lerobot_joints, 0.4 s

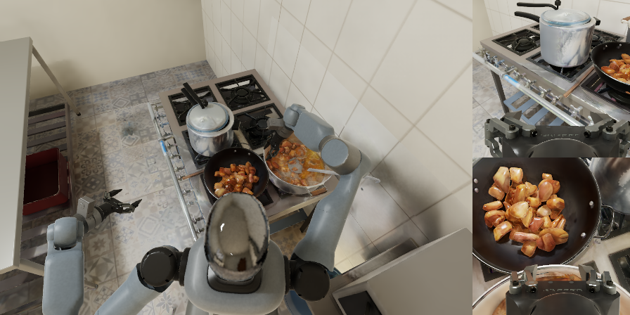R joints -119 -72 61 64 71 -1 -62, 601 -117 187, 0 30 -95, 99 15 4, 65. L joints 131 -51 -111 -121 -52 34 51, 303 459 239, 76 -30 -58, -37 -93 -1, 103. Camera -139 0 1210, 57 2 -82, 7 -100 2
{"right_j1.pos": -119.1, "right_j2.pos": -71.9, "right_j3.pos": 61.2, "right_j4.pos": 64.1, "right_j5.pos": 71.5, "right_j6.pos": -1.5, "right_j7.pos": -61.7, "right_grip.pos": 63, "left_j1.pos": 131.2, "left_j2.pos": -50.5, "left_j3.pos": -110.8, "left_j4.pos": -121.0, "left_j5.pos": -52.4, "left_j6.pos": 33.6, "left_j7.pos": 50.9, "left_grip.pos": 100}

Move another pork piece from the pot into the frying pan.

{"right_j1.pos": -122.4, "right_j2.pos": -73.6, "right_j3.pos": 58.7, "right_j4.pos": 57.5, "right_j5.pos": 66.8, "right_j6.pos": 3.9, "right_j7.pos": -65.8, "right_grip.pos": 62, "left_j1.pos": 131.2, "left_j2.pos": -50.5, "left_j3.pos": -110.8, "left_j4.pos": -121.0, "left_j5.pos": -52.4, "left_j6.pos": 33.6, "left_j7.pos": 50.9, "left_grip.pos": 100}
